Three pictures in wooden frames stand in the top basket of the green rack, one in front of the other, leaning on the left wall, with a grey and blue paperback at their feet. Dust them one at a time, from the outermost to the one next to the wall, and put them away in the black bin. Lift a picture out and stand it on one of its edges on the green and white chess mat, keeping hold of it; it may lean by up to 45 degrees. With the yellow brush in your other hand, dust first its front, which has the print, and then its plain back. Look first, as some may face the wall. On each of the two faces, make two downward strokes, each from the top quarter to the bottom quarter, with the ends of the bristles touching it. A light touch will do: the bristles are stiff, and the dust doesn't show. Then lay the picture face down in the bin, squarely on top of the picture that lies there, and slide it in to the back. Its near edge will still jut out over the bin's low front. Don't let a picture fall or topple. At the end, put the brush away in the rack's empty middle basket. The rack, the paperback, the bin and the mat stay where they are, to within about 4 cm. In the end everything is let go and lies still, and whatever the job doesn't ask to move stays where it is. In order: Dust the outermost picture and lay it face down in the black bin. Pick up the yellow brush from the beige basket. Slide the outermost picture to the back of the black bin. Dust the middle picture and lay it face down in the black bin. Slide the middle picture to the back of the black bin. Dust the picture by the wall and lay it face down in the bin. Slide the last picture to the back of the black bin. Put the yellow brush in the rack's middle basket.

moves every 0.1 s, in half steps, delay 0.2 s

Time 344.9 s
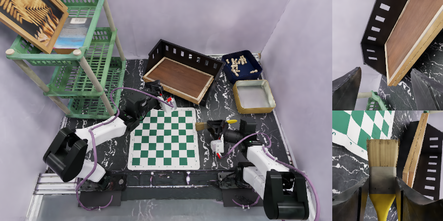C560 R545717355413533536484411543037 L492683388566519573526585455069

L475478459472510474500
L475474459474510473500
L475472459474510473500
L474468457476510472500
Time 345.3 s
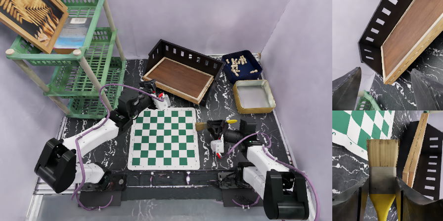C560 R545717355413533536484411543037 L488677384569516570536577448069

L474464457476510472500
L474460457477510471500
L474458457478510473500
L472452458480508472500
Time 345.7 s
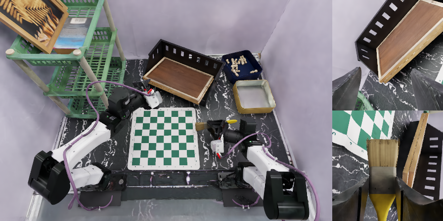C560 R545717355413533536484411543037 L484671380572512568544568441069

L472450458480508472500
L470448457482508471500
L469450456483508473500
L466452455483508473500
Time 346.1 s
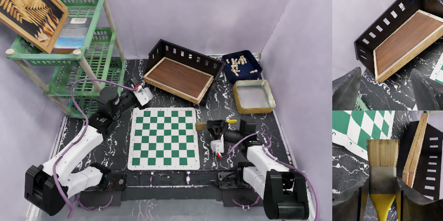C560 R545717355413533536484411543037 L479663376574506567552558438069

L468452454483508473500
L465452453484506475500
L465452453484506475500
L462454452484504475500
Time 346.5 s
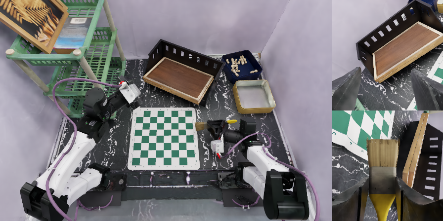C560 R545717355413533536484411543037 L472653370574497568560548436069

L460456453484502475500
L460458453484502475500
L460458453484500475500
L459458454484498475500
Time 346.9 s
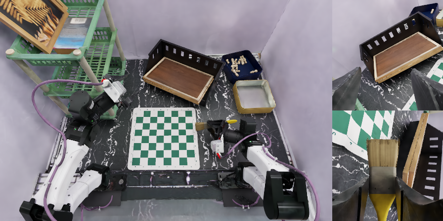C560 R545717355413533536484411543037 L464644365571490570568538437069

L459460454486496475500
L457460455486494475500
L458462457486492475500
L457464464485490474500
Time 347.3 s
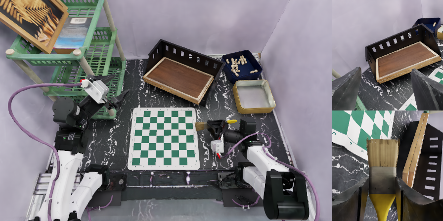C560 R545717355413533536484411543037 L456634359565481574575530442069

L458464466485488474500
L456462470485484472500
L455462472486482471500
L452462479486480471500
